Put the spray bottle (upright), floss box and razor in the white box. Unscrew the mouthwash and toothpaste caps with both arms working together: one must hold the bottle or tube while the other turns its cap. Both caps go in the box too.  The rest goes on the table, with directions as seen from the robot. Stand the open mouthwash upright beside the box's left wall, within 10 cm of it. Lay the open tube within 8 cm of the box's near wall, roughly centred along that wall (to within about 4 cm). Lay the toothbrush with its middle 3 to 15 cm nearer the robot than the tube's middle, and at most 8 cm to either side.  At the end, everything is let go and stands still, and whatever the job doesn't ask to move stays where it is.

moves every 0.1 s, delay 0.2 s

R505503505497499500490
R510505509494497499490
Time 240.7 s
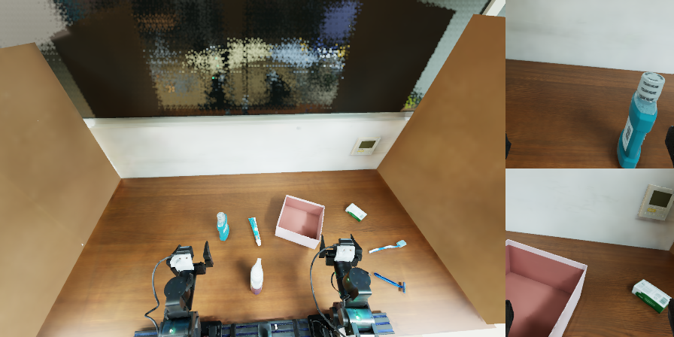C545 R581674335511506599597478491099 L448675327494510599599488507098

R522510521486492499494
R526509530481486498500
R530508541476479498500
R530503548477474497500
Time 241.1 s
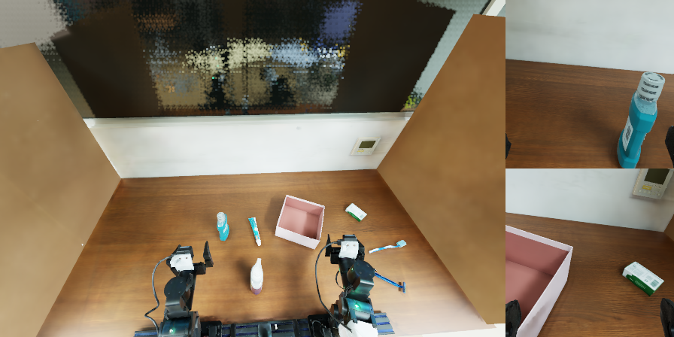C545 R593683340515527595597478490088 L448675327494510599599488507098

R536499552478473495500
R541499553478473493500
R548498555480474490500
R554499557480475489500
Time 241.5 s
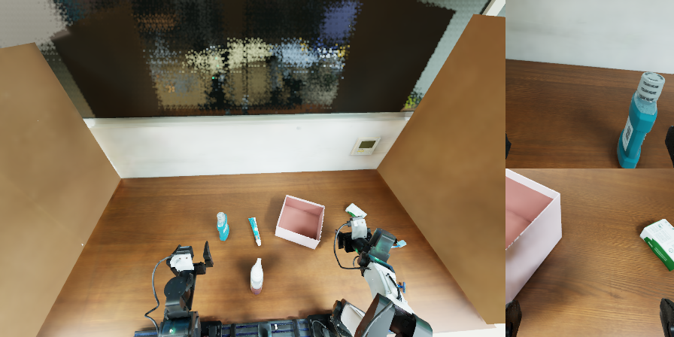C545 R605694353493563577597488519088 L448675327494510599599488507098

R558503556479477489500
R562506556479478488500
R562508552480480487500
R559510549482481488500
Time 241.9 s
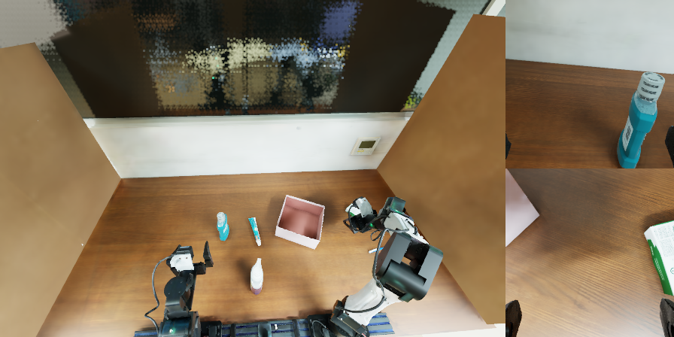C545 R620699369476585547590500545088 L448675327494510599599488507098

R546507538488485489500
R536505529494489490500
R520499516498493492500
R511495513502496493500
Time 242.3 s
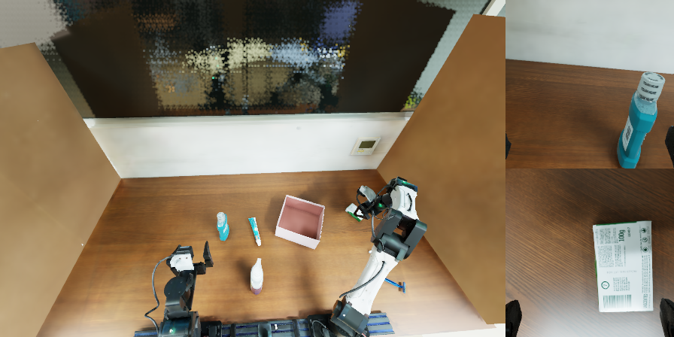C545 R635704381475594523582507557088 L448675327494510599599488507098

R504495507502497496500
R501495506502498498500
R500496506
R499498506
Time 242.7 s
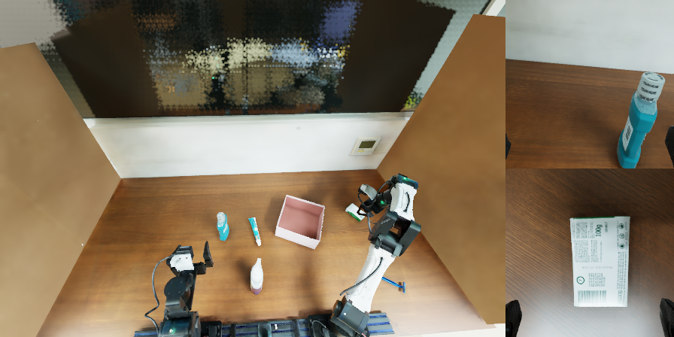C545 R638703382479595523580503559088 L448675327494510599599488507098

R499499505
R498500503
R499500502
hold
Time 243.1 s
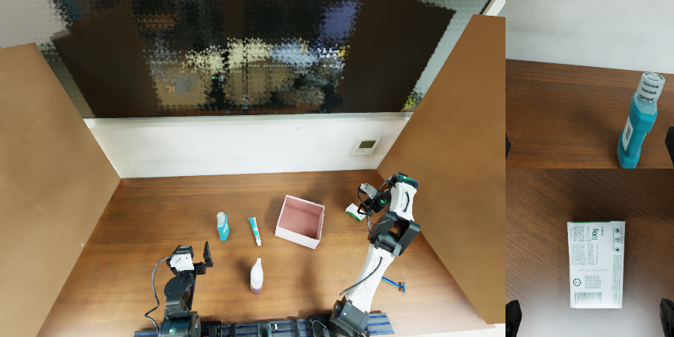C545 R638703383480595524580502560088 L448675327494510599599488507098

hold
hold
hold
R498505503501500501487
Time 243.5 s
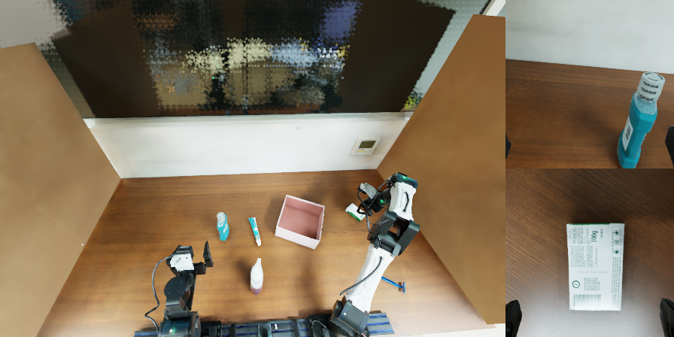C545 R638703384480595524580502560088 L448675327494510599599488507098

R497510506502500501487
R492524512503501503494
R486536515503501506500
R482538515503501507500
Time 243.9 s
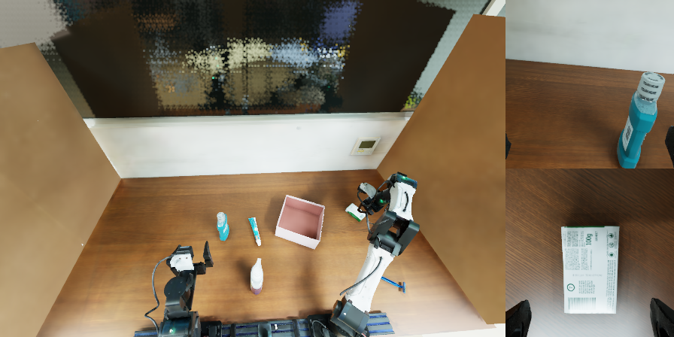C545 R639706386481595527579499561076 L448675327494510599599488507098

R482539514502501507500
R484534508500502507500
R486529504499502506500
R491518500499502505500
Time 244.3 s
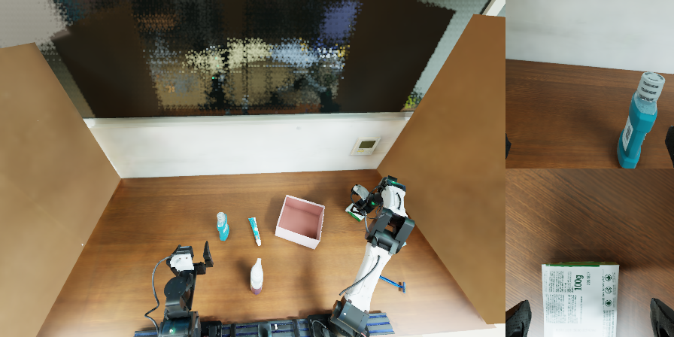C545 R635716392478593531579498562076 L448675327494510599599488507098

R494511498499502504500
R495507497499502503466
R496507497499502503466
R496506497499502503484
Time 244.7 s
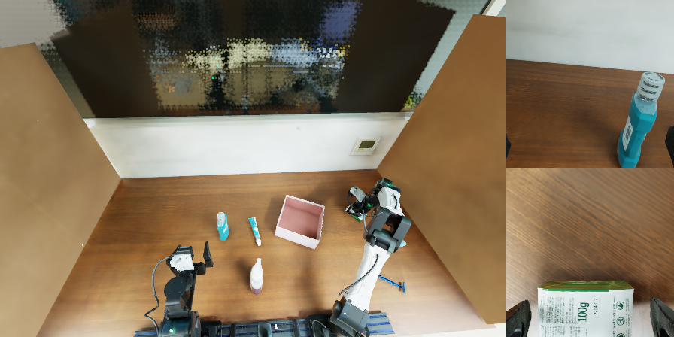C545 R634719393477592531579499561058 L448675327494510599599488507098

R496506497499502503490
R496506497498502502490
R497506496498501502490
R498499495
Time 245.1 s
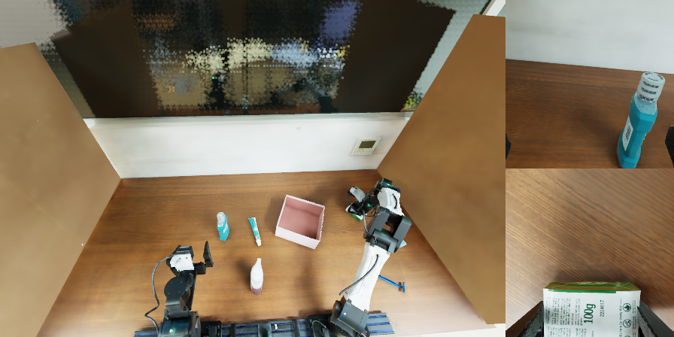C545 R633719393476592532580500561053 L448675327494510599599488507098

R499493494
R501477492
R503461491
R509456496
R514455505506500495490
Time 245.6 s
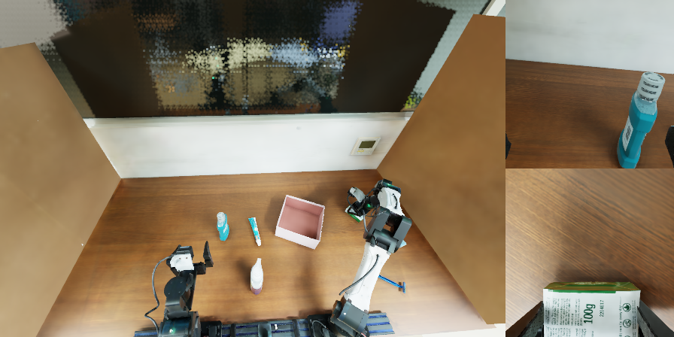C545 R630718388471592525579509560053 L448675327494510599599488507098

R514466506507500495490
R512475504506500496490
R512478503505500496490
R511478503505500496490
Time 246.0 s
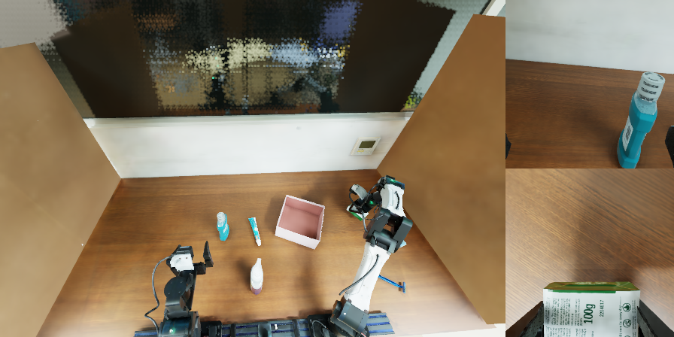C545 R631712389472592526579507560053 L448675327494510599599488507098

R512477503505500496490
R512478503505500496490
R510480503505500496490
R506486502503500497490
R503487502503499498490
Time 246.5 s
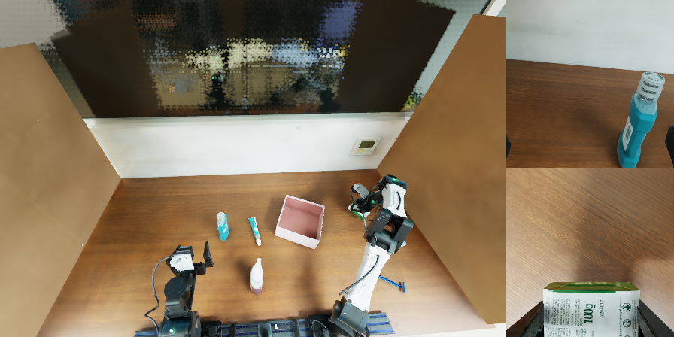C545 R633710390473592528580505560053 L448675327494510599599488507098

R502487503503499498490
R501489502
R501491501
R500493500
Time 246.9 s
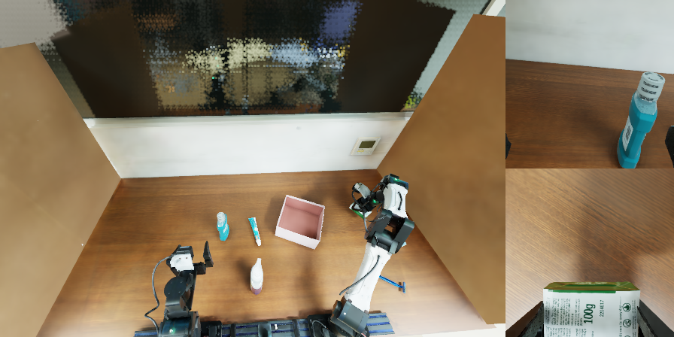C545 R634709390474592529580503561053 L448675327494510599599488507098

R500496500
hold
R499503499
R499504499
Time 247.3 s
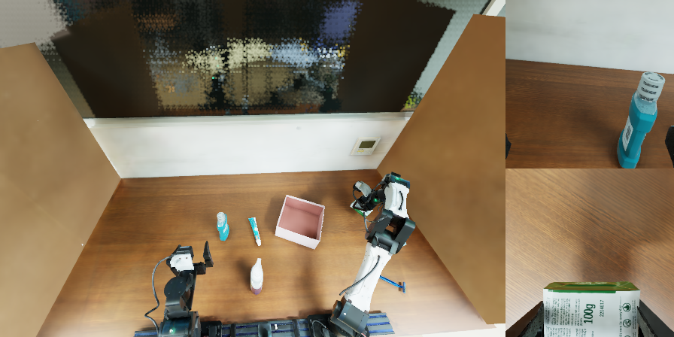C545 R634706390475592531580501561053 L448675327494510599599488507098

R499504499
R499504499
R499504499
R499504499
R499504499
R499504499
R495498498499502501490
R492492496498504501490
R482474494499508500490
R474455494500512498490
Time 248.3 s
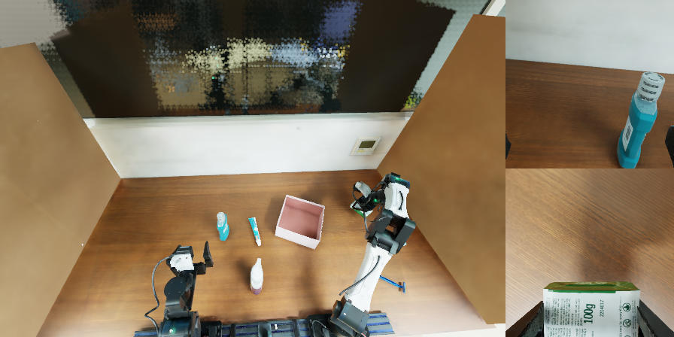C545 R633707389474592529580504560053 L448675327494510599599488507098

R463444493501516498490
R454443493500519498490
R445462488498523499490
R441480484496528500490
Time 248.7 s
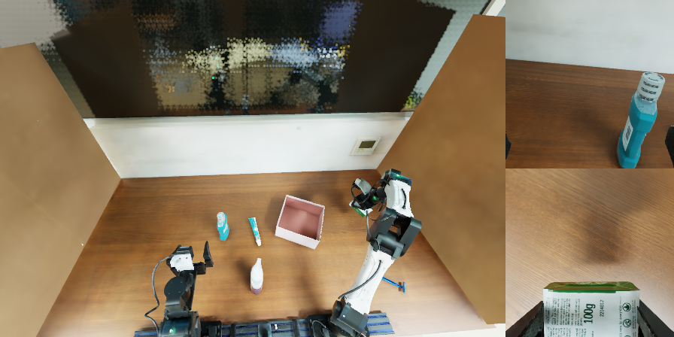C545 R623691385479592533587502550053 L448675327494510599599488507098

R438496479494532501490
R438502478494534501490
R441503478494535500490
R443503478495537500490
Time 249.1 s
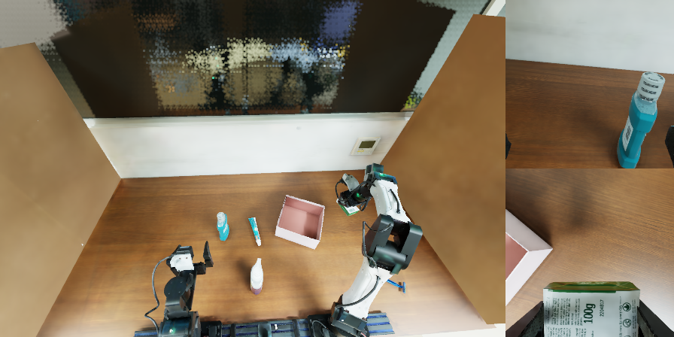C545 R601685379488593535596502528053 L448675327494510599599488507098

R444502479496537499490
R445502479497538498490
R448504481498538497490
R451507481498538497490
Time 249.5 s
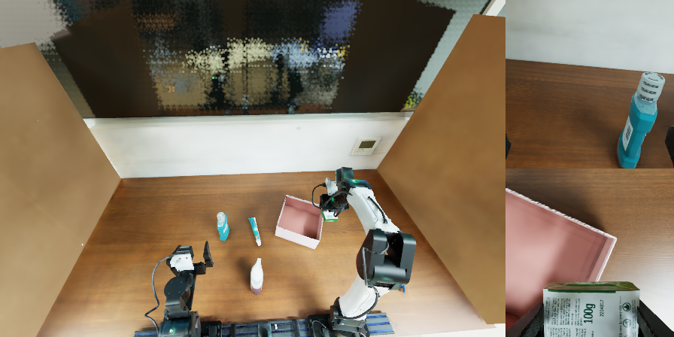C545 R578685371497595531600503501053 L448675327494510599599488507098

R469522486499531497490
R486535492500525497490
R500543497500517496490
R506546499500511496490
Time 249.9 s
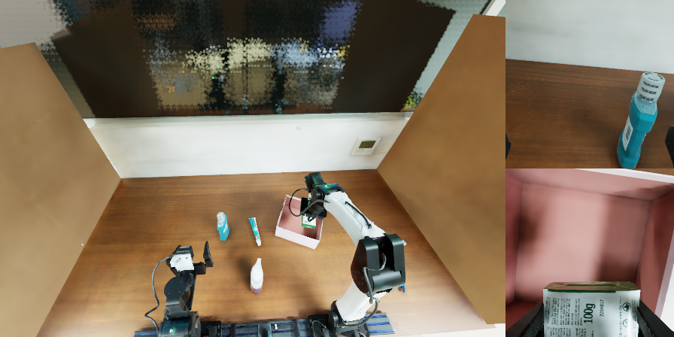C545 R563690366505596529597502475053 L448675327494510599599488507098

R504550499499506496490
R503554497497503496490
R503555496495502495490
R503553496495502495490
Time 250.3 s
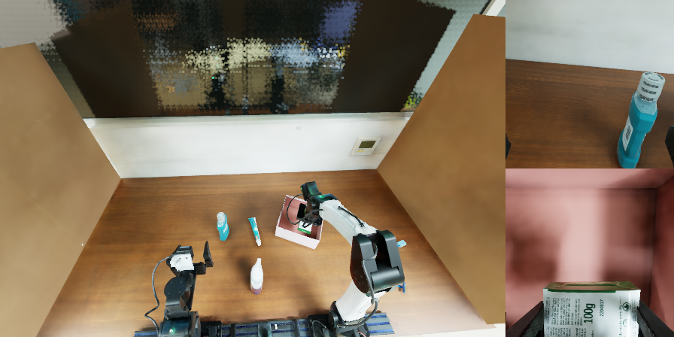C545 R564702366507594532594504467053 L448675327494510599599488507098

R503544496496502495490
R503536495496502496490
R503524496497501496490
R503518497497501496490
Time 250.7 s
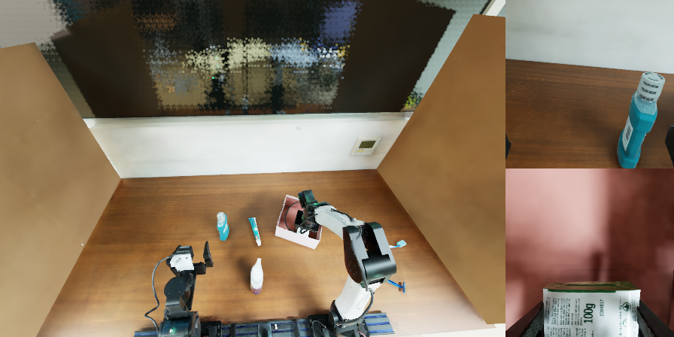C545 R564714366508595530594503467053 L448675327494510599599488507098

R503515498497501496490
R502514498497501496490
R503514498497501496490
R503513498498501496490
R502510499499501497490
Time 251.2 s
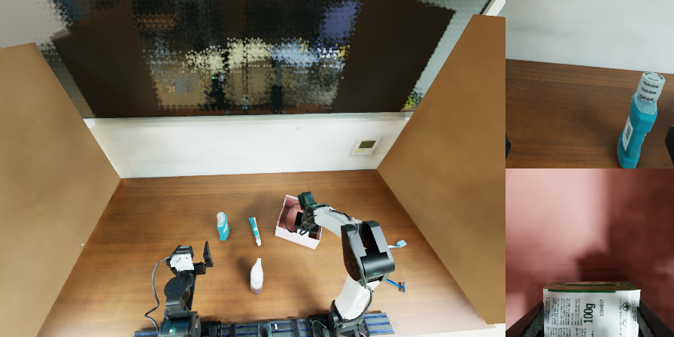C545 R564716365508595529594502467053 L448675327494510599599488507098

R501506499
R500503499
R500502499
hold
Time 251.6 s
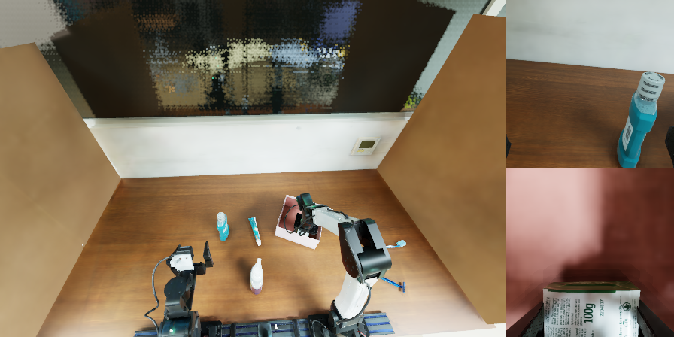C545 R565718365511595528594499466053 L448675327494510599599488507098

hold
hold
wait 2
R500500500500500500514
R500500500499500500512
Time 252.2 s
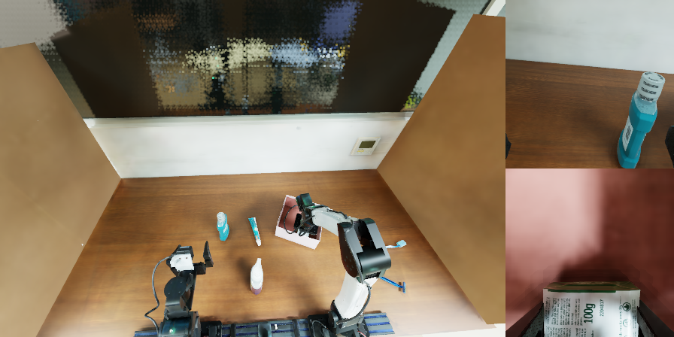C545 R565718365511595528594499466053 L448675327494510599599488507098

R500500500499500500508
hold
hold
hold
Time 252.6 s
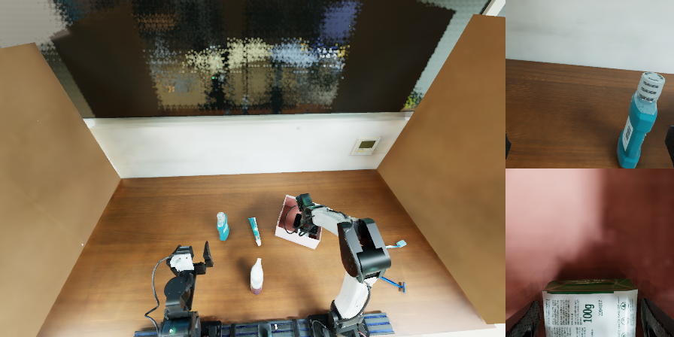C545 R565718365511595528594499466064 L448675327494510599599488507098

R499491500
R499483501
R498460504
R497439509505500501500
R497419512508500501500
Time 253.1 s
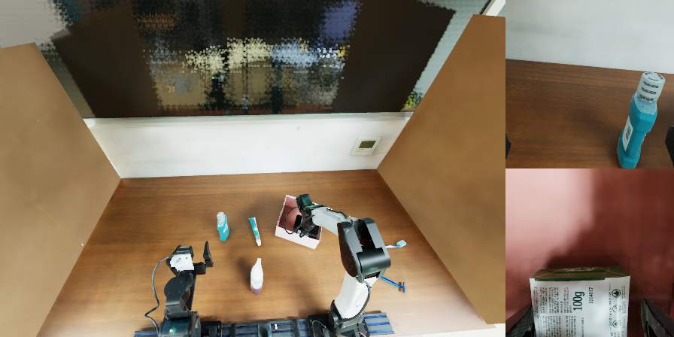C545 R565717361513597521594495466064 L448675327494510599599488507098

R496409515511500502500
R506415505510507502486
R517424495509514502486
R537454479508528502493
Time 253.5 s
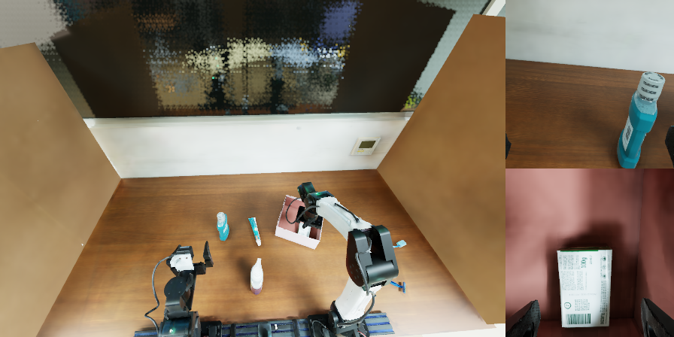C545 R565695362513597521594495465057 L448675327494510599599488507098

R554479470508539502500
R567500457505548502500
R568513450502550502500
R566515449502551502500
